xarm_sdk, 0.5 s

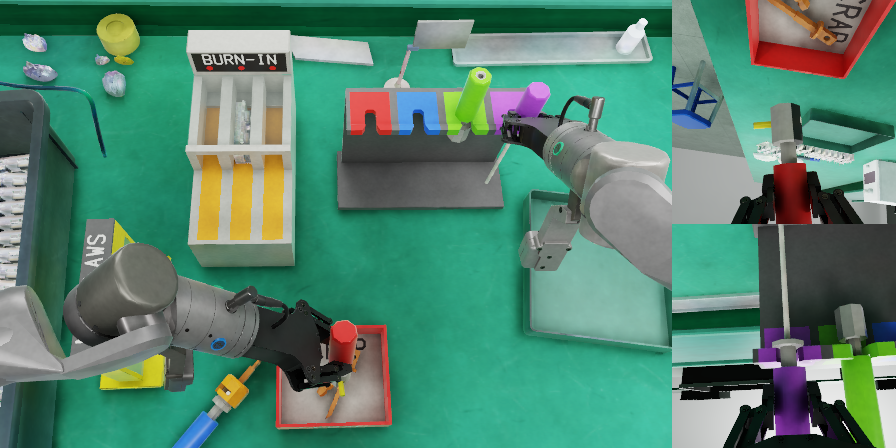R 534 -231 236, 72 -1 -69, 2 100 0, 26. L 259 5 207, -7 -68 -73, 97 11 -20, 26. Camera 155 24 838, 38 -3 -93, -2 -100 2
right.set_servo_cartesian([534.2, -231.4, 235.6, 179.9, 46.3, 178.9])
right.set_gripper_position(304)
left.set_servo_cartesian([259.1, 4.7, 206.7, -164.9, 41.1, 106.8])
left.set_gripper_position(304)

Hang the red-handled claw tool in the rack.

right.set_servo_cartesian([553.1, -231.3, 236.7, 180.0, 46.4, 179.0])
right.set_gripper_position(0)
left.set_servo_cartesian([259.3, 4.6, 206.9, -165.0, 41.1, 106.7])
left.set_gripper_position(0)
